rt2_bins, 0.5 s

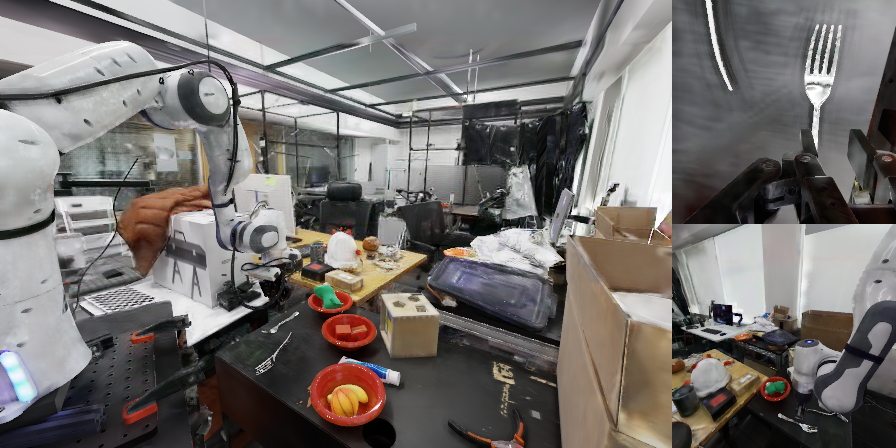R 505 262 81, -1 -3 -100, -45 89 -2, 28. Camera 179 -564 558, 56 80 -20, 82 -57 0

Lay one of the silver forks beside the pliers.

0 128 128 125 129 128 125 172
